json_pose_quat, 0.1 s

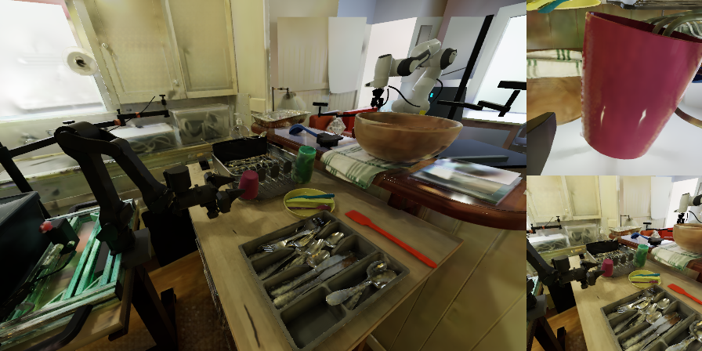R 386 -86 108, 100 1 -4, 0 100 4, 84. Camera 194 -638 430, 43 79 -45, 87 -49 -4
{"arm": {"position": [0.386, -0.086, 0.108], "rotation": [0.693, 0.013, 0.720, 0.017], "gripper": 0.084}}

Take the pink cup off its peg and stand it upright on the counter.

{"arm": {"position": [0.411, -0.085, 0.102], "rotation": [0.694, 0.003, 0.719, 0.018], "gripper": 0.086}}
